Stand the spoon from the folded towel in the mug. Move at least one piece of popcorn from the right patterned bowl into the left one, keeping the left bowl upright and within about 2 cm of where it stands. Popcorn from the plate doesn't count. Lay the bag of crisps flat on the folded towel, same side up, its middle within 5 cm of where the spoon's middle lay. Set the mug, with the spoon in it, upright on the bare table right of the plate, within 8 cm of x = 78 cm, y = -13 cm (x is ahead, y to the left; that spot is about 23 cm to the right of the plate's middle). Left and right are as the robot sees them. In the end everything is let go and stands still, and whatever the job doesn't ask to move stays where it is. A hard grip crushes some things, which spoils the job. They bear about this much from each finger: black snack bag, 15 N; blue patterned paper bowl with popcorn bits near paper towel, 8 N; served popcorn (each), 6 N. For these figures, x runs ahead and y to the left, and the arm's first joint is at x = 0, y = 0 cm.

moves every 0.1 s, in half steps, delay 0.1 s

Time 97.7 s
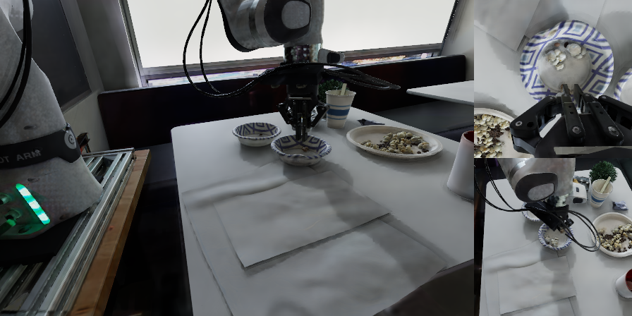C527 R540564395505600495420507559015e462419359

hold
hold
hold
hold
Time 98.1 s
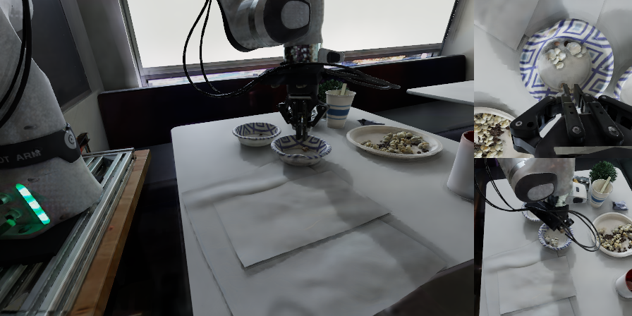C527 R541564395505600495420507560015e462419359

R499502496501490501512
R497502491503482503512
R496502487503476503509
R496500484501472504500
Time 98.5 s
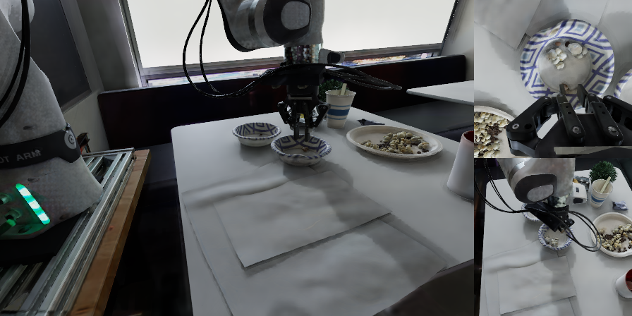C527 R540564395505600496418506556027e463419358

R495498483501468504500
R493498484501466504500
R490496484501466504500
R490496484501466504500
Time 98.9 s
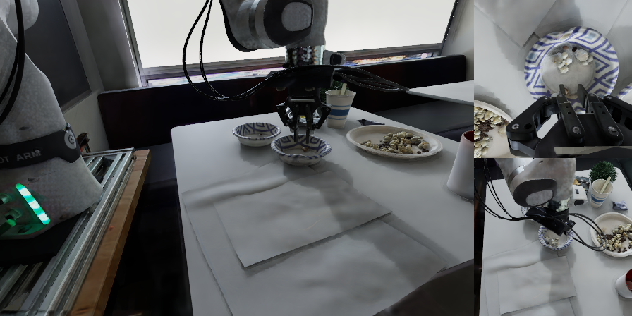C527 R540565392504600498410504543027e463419355

R490496484501466504500
R492496483501466504500
R492496483501466504500
R492496483501468504500
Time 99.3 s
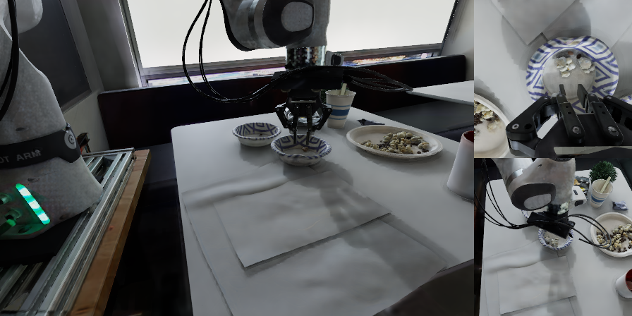C527 R539565390502600499404502528027e463418353

R490500484501470504500
R490504484501470504500
R493516490500478503500
R494524494500486503500
